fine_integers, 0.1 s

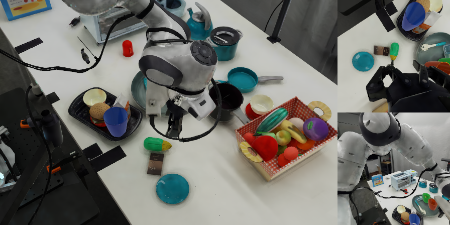R 491 -215 104, -11 25 -96, 58 80 14, 68. Camera 102 -756 982, 37 51 -78, 81 -58 0
49097,-21539,10390,-8804,-28086,-3021,6822

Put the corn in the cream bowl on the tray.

47994,-22499,9905,-9554,-27371,-1994,6844
